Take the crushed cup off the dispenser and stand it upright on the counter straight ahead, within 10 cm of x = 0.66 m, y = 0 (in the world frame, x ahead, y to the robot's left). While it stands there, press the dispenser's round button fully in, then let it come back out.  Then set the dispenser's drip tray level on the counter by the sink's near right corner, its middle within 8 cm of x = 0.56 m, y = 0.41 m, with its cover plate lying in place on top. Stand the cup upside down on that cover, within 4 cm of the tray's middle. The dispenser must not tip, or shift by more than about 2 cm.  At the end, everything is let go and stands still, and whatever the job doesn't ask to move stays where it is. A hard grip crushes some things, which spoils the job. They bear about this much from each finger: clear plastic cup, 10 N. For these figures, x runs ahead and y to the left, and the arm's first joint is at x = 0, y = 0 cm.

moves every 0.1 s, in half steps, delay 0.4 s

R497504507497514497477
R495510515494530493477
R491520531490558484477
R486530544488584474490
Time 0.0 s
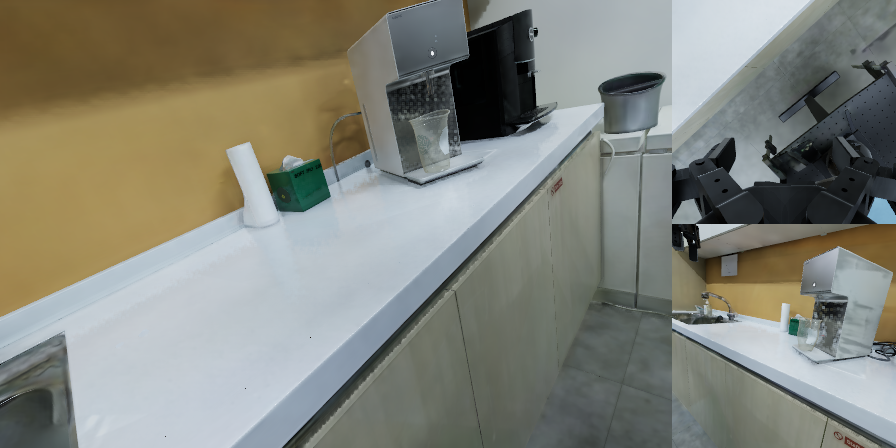C519 R564482351499600500600501504085

R483538559489604462485
R480546571492618448500
R476552582502624438500
R473556588512624427500
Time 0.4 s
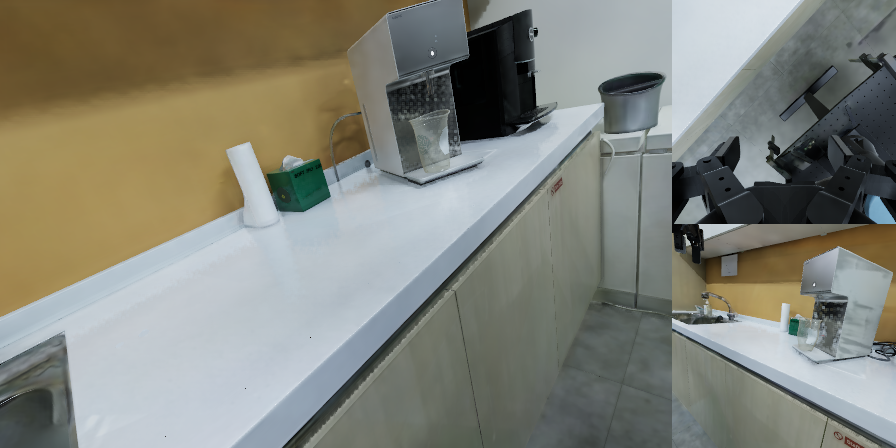C519 R563483353502600498600498493070

R471560597526618418500
R470562601537612411500
R468566610552600406500
R466570617563588401500
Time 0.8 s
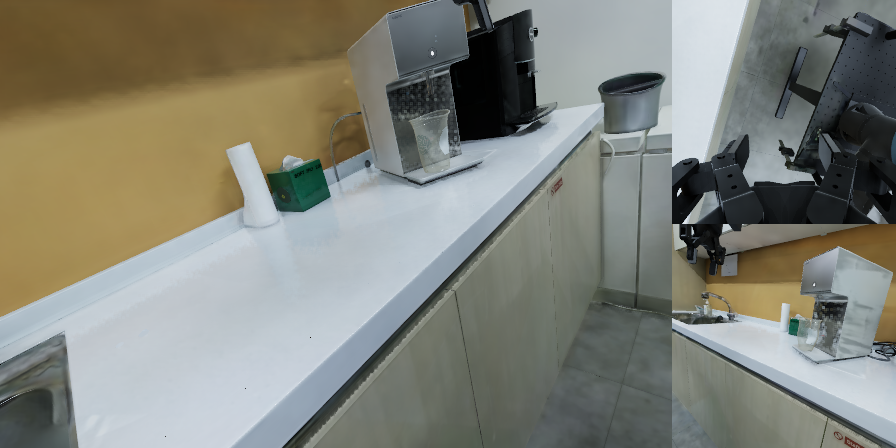C519 R561488361518598490584480449062

R462574628579568397500
R458578637591552397500
R453584651599524399500
R448590662604500400500
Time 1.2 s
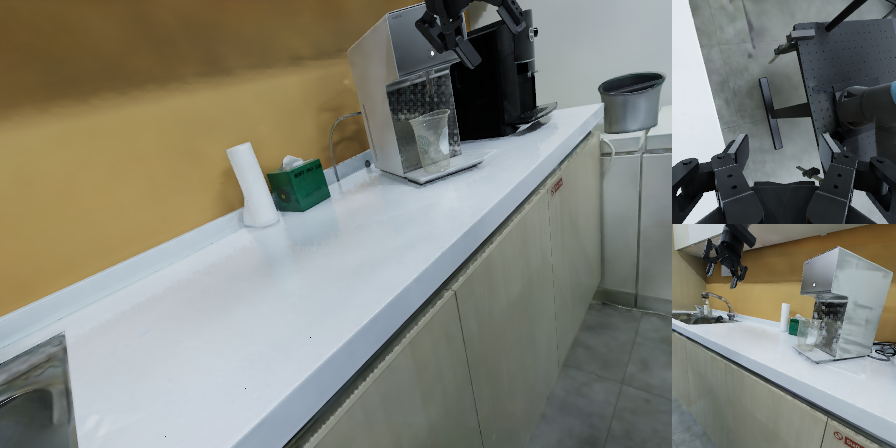C519 R558495373546588486540466415062

R441598676601466406500
R435604688592438411500
R428610700569410418500
R421616706546390425500
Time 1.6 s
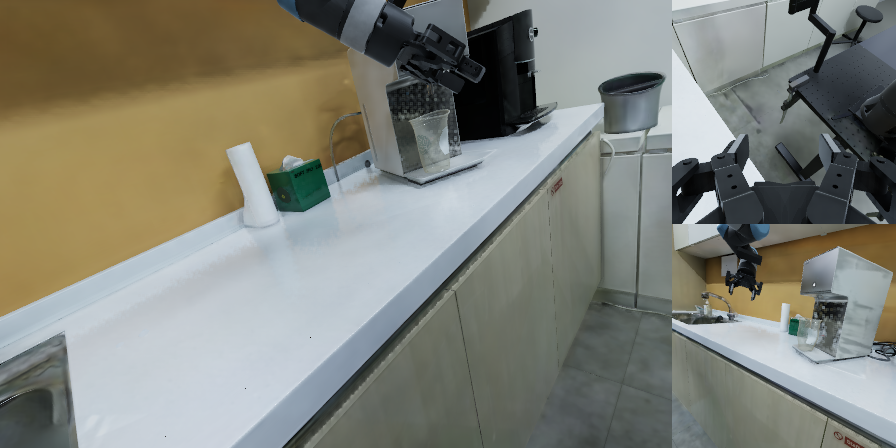C519 R554504389578563497506489401062

R422614693517386434500
R425612678495390442500
R437598644481408453500
R449584615475426463500
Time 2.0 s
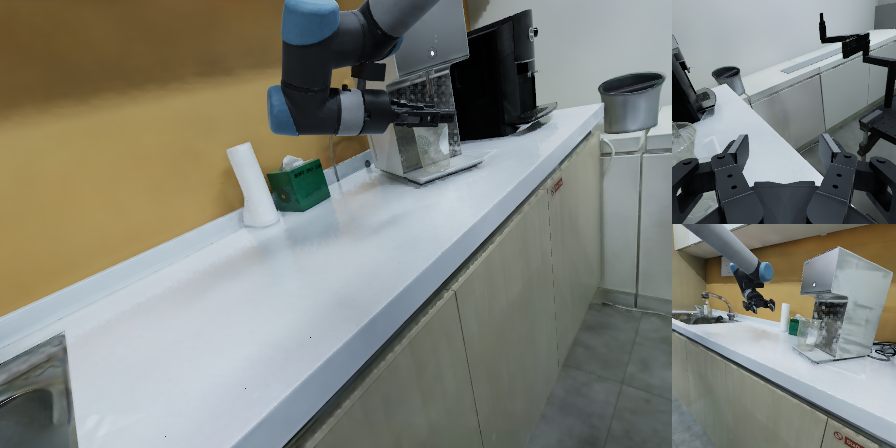C519 R548515412592523532527522406062

R466562576478450474500
R482544545484470485500
R491528523490484492500
R498518511493492496500
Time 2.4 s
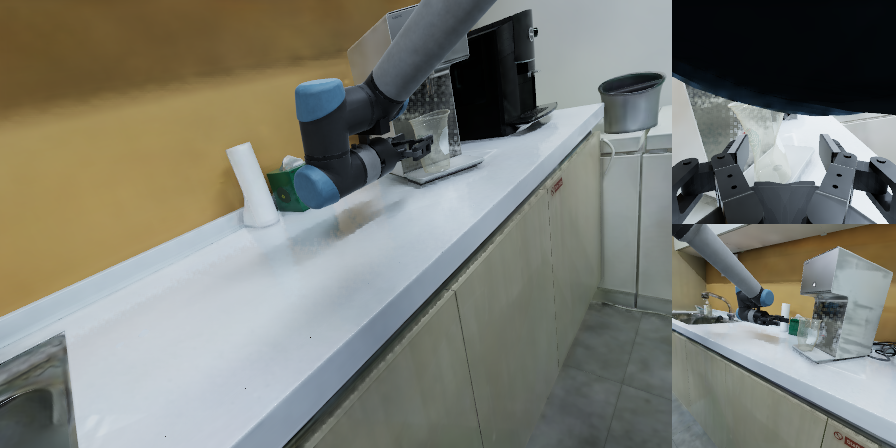C519 R540526434571499570570512429062

R501512504
R502510501
R502508501
R502504501
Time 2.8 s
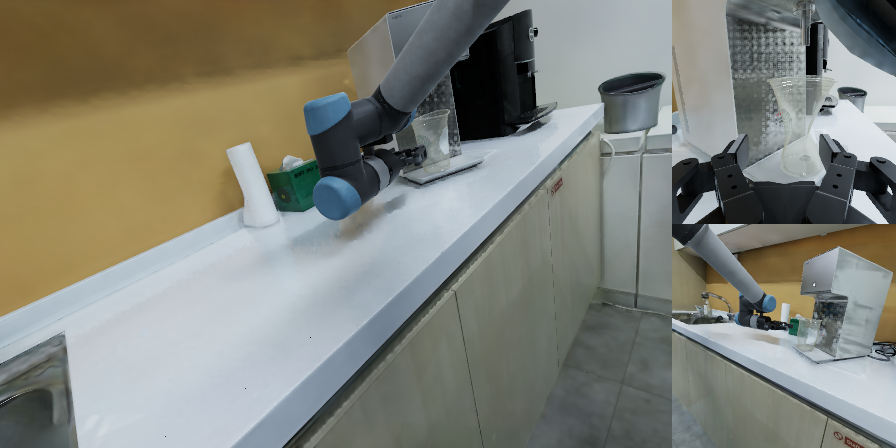C519 R536531441559499581581502441062

hold
hold
hold
hold
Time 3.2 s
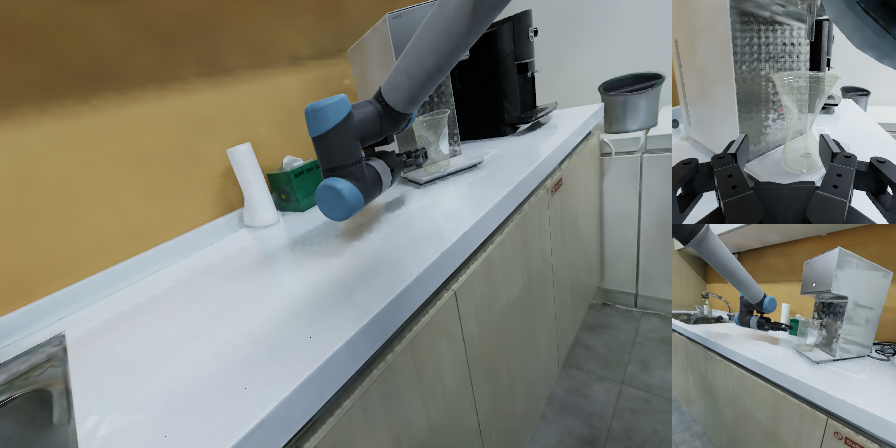C519 R536533441558500582582500442062

R516502508502508500500
R535508518502516500500
R557514534502524500500
R575518546500530500500
R584516558500526500500
R587514566500520500500
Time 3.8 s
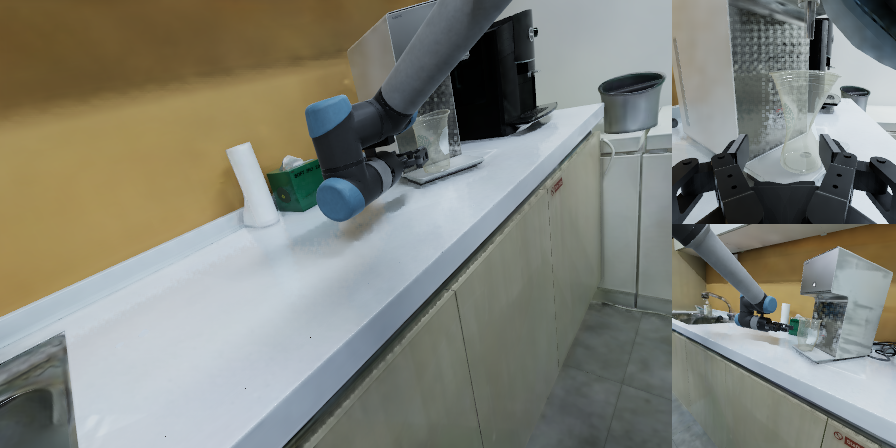C519 R537533442559500581581500441062

R579510566500514500500
R573506565500508500500
R560504556
R550502548
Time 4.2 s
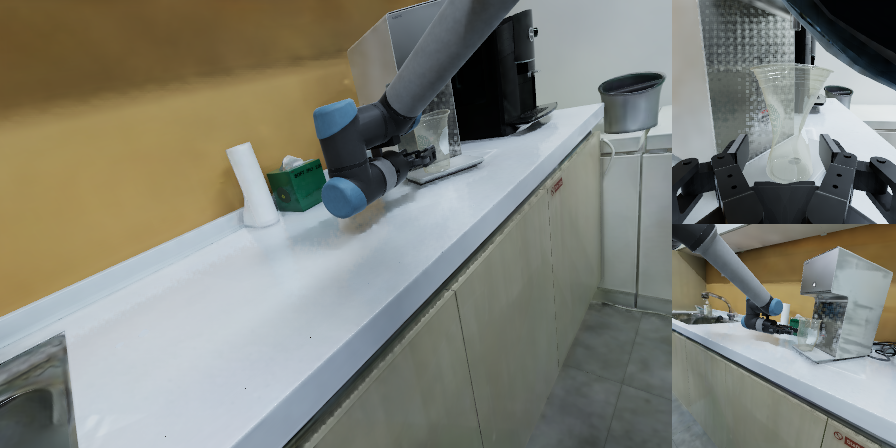C519 R545535447567500575575500433062

R534500533
R522500522
R511500512
R506500507
